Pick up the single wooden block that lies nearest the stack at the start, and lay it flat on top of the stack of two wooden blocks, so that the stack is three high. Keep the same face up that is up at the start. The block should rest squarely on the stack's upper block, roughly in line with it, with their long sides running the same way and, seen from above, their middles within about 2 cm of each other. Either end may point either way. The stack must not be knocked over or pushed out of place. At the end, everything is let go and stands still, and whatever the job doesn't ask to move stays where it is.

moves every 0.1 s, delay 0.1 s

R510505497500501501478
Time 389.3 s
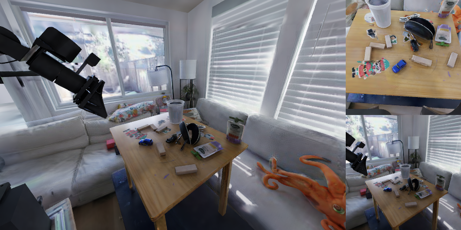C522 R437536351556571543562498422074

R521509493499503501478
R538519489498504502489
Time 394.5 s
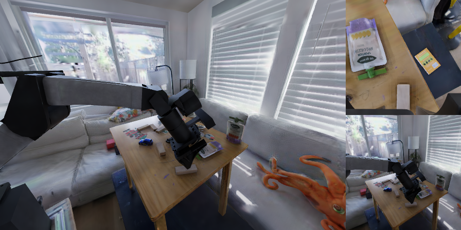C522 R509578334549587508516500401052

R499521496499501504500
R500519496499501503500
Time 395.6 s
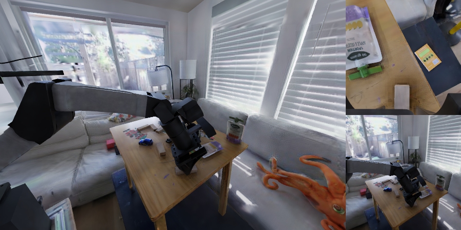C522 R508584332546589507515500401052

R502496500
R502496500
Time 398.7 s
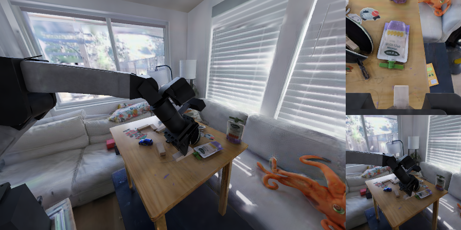C522 R505569338548584526558492419022

R476485527498465497490
R473486525498465498490
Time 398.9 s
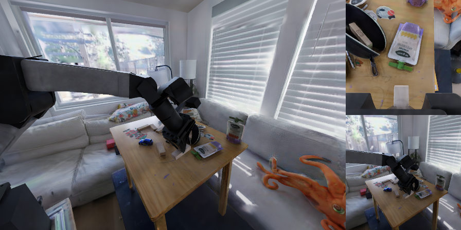C522 R505568340546583530566490426022

R472488524497465499490
R469490524497464500490
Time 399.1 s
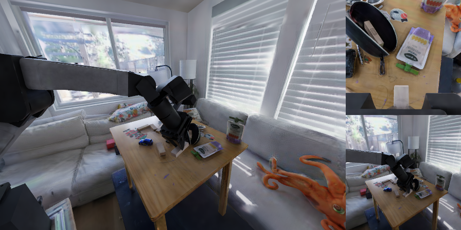C522 R504567343543583535575488435022

R468491524498464500490
R469489524498465500490
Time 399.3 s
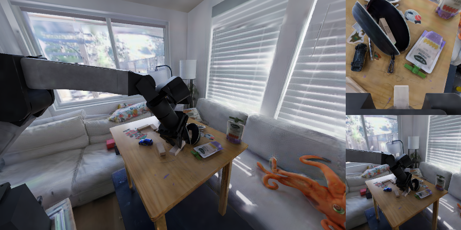C522 R500568345536584540586487450022

R470488525499465499490
R471486525499465499490
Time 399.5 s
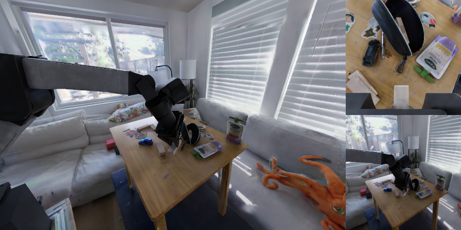C522 R498568347532585543591486460022

R472486526500464498490
R473487525500465498490
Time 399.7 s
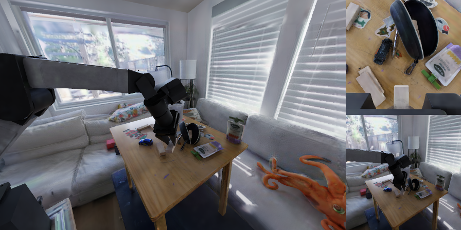C522 R496566350525585546596484477022

R472495524500465500490
R470500523499465502490
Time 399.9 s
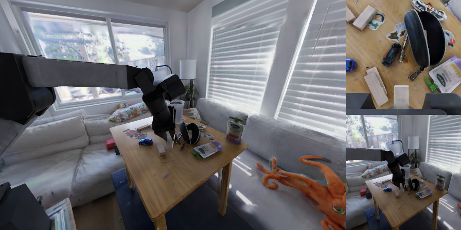C522 R494564352520585549598482491022

R470508524499465504490
R469519523498466506490
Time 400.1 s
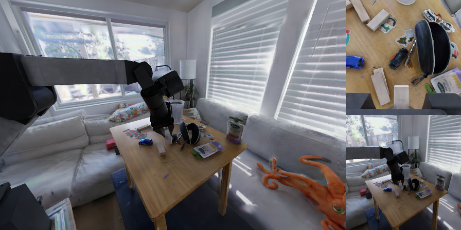C522 R493560355516584551597478505022

R470524518498473508490
R472527512499481510490
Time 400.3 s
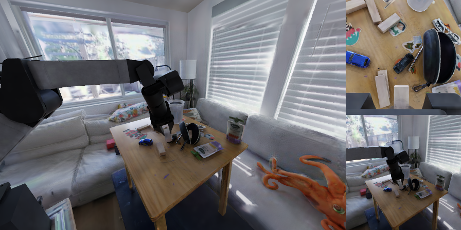C522 R491563358509585551596479518022

R477523509500487509490
R482520508500490508490
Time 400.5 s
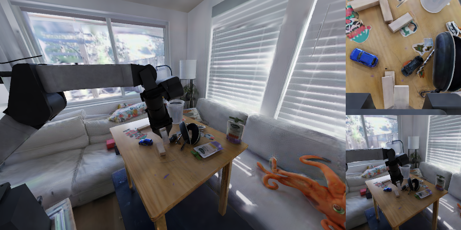C522 R489565358504586551596482523022

R485519509501492507490
R486520509501493508490
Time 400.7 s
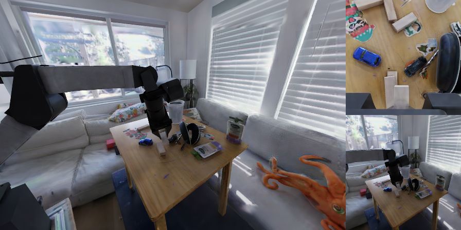C522 R488567358502587550595483525022

R485520509501493508490
R485520509501494507490
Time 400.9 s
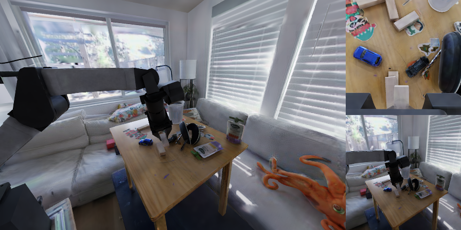C522 R488568358500587550595485526022

R485517509501494507490
R486515509501494506490
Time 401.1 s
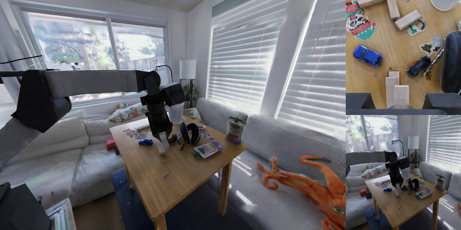C522 R488569358499587550595485527022

R486514509501495506490
R486513509501495506490
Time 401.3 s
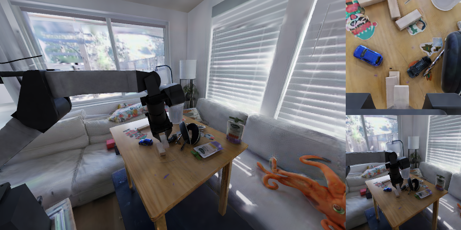C522 R488570358499587550595485527022

R486513509501495506490
R486513509501495506490
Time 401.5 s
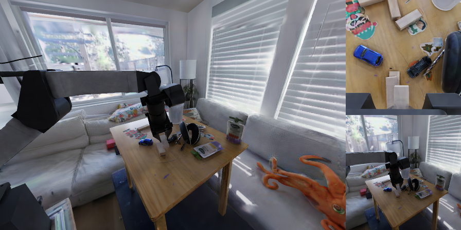C522 R488570358499587550595486527022

R487512508501496506490
R490508505501497505490
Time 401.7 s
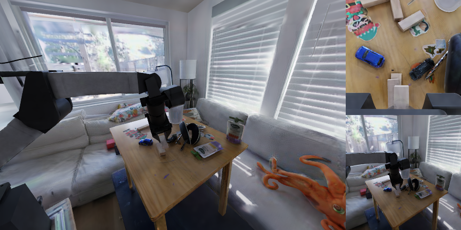C522 R486572360495587550595488530022

R494504502500498503490
R498500499
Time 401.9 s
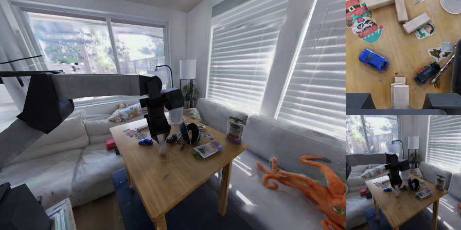C522 R484573360491586550595491531022

R502497499
R504495500
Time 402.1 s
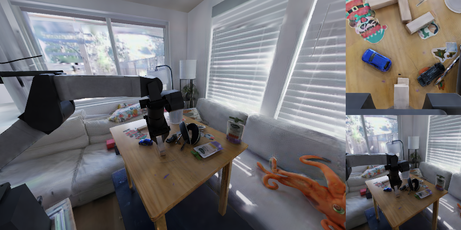C522 R483574360490586549594493532022

R504495500
R502498499
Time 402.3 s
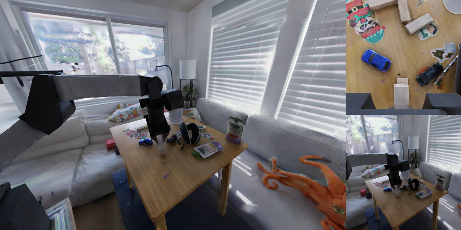C522 R484573360491586550594491532022

hold
hold
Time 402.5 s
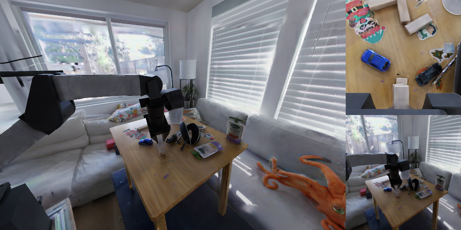C522 R484573360491586550594491532022

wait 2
R501504499
R500507499500501501490
R500509499
R501508499
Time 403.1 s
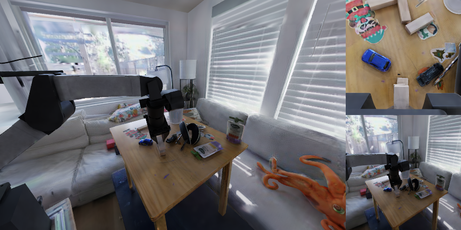C522 R483574360490586550594492532022

R502506500500501500531
R503504500500501500531
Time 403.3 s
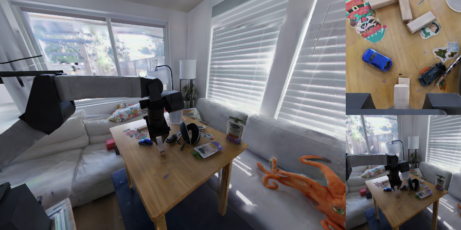C522 R483575360489586549595493532022

R504502500500501499529
R504501500500501499508
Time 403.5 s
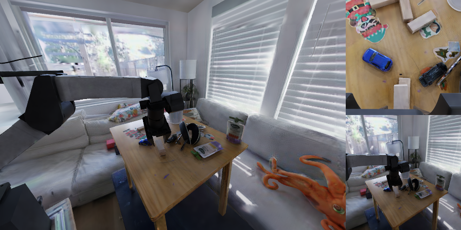C522 R483575360489586549595493532054

R504501500
R504501500
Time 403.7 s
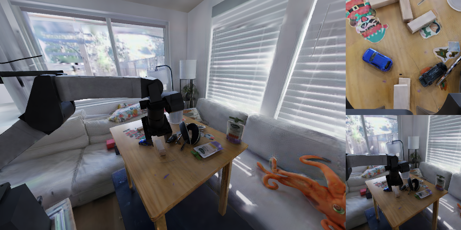C522 R483575360489586549595493532052

R504501500
R503501500
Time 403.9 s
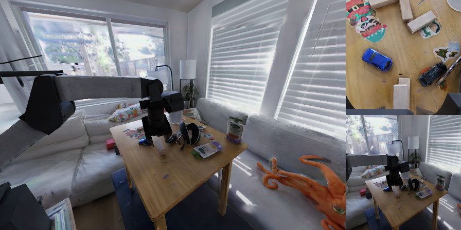C522 R483575360489586549595493532052

R503501500
R504492501501500497518
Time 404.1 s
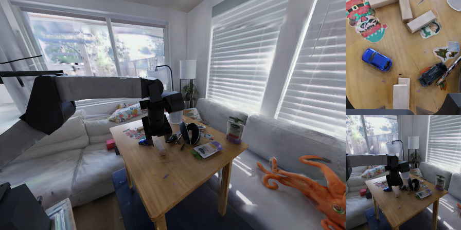C522 R483575360490586549595493532052

R504484501502500496518
R502470496503500493510
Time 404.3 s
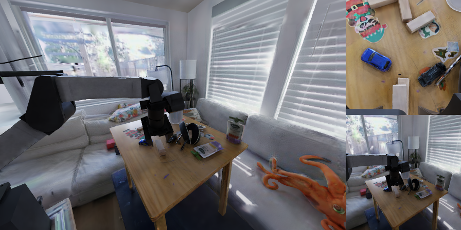C522 R483575360490586549594493532066

R501457492504500490500
R498452487504500489500
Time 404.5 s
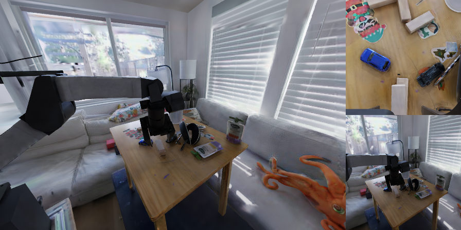C522 R483575360490586550594492532070

R497446483504500488500
R501453486504500489500
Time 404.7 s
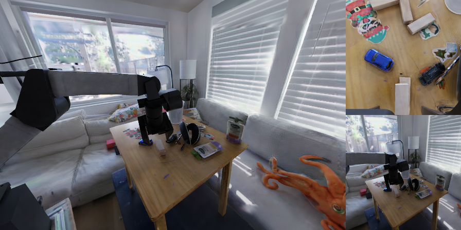C522 R482570358493586551594489531070

R502466490503499491500
R501479495502499494500
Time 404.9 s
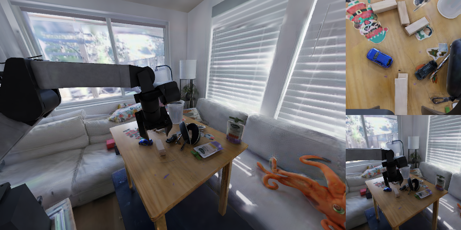C522 R483565357497585552594485530070

R498486497501498496500
R497485497501498497500
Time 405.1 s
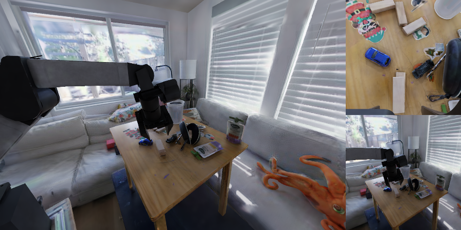C522 R484565357498585552594484530070

R497485497501498497500
R497485498501499497500
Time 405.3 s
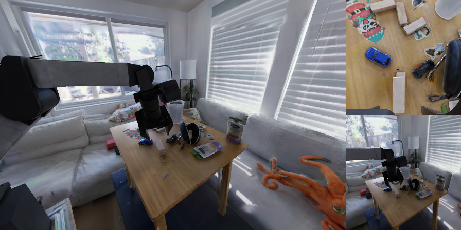C522 R483565357498585552594483531070

R497486498
R498489498
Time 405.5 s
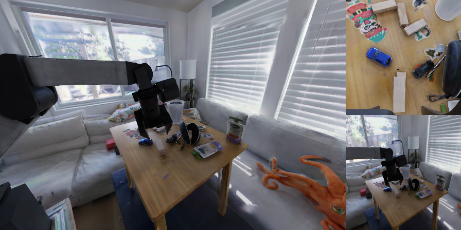C522 R483562356499585552593482532070

R500495499
hold
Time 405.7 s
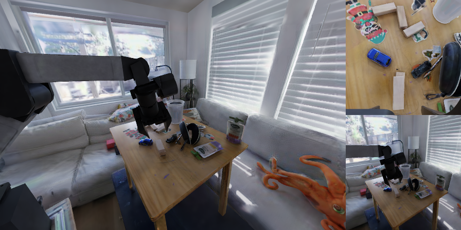C522 R483560356500585553593480532070

R500505500
R500505500
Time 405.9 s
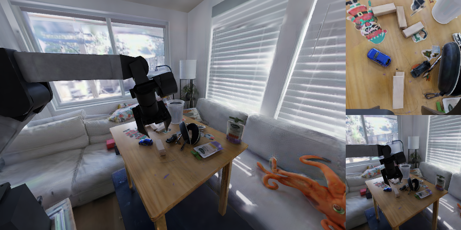C522 R483560356500585553593480531070

R500505500
R500505500
R500504500
R501503501
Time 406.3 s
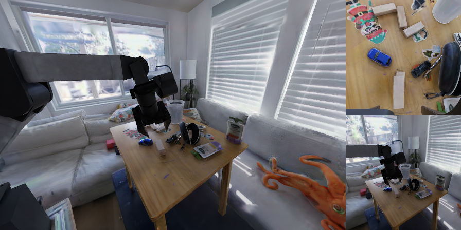C522 R483560356500585553593480531070

R501503501
R501503501
R501503501
R501503501
R501503501
R501503501
R501503501
R501503501
R501502501
R501502500
hold
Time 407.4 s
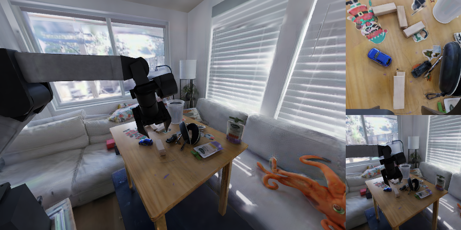C522 R483561356500585553593481532070

hold
R501498500
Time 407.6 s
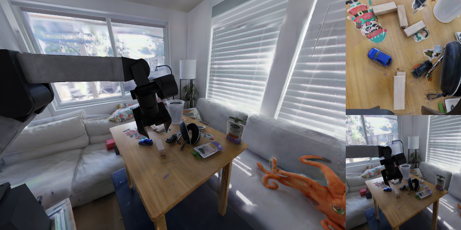C522 R483561356499585553593481532070

hold
hold
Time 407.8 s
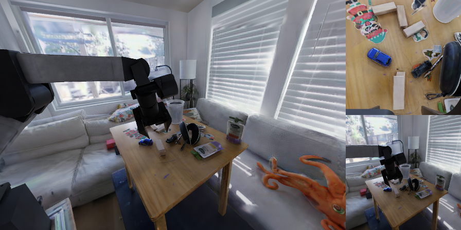C522 R483561356500585553593481531070

hold
hold
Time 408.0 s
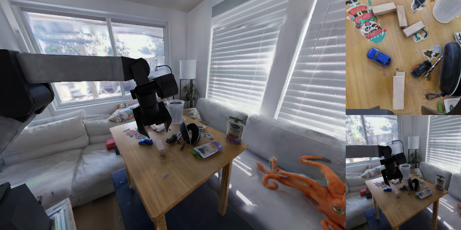C522 R483561356500585553593481531070

hold
hold
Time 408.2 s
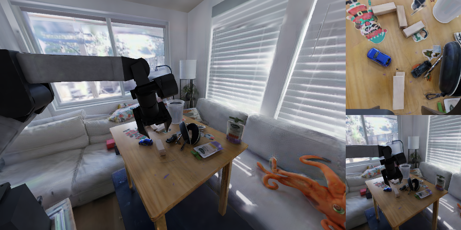C522 R483561356500585553593481531070

done
